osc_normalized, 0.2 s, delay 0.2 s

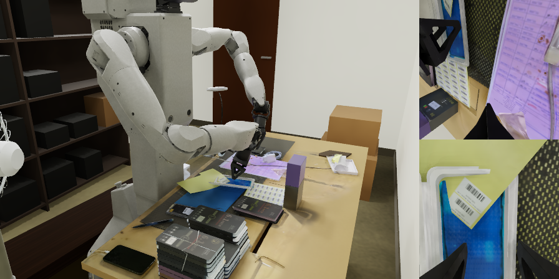R 312 159 37, -30 -10 -95, -32 95 1, 49. L 324 332 113, 19 -59 -79, -25 74 -62, 0. Camera 958 -983 679, -53 77 -34, 82 57 0

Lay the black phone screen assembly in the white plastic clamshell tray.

[-0.022, -0.192, 0.133, 0.020, -0.055, -0.022, -0.11, 0.000, 0.000, 0.000, 0.000, 0.000, 0.000, 1.00]
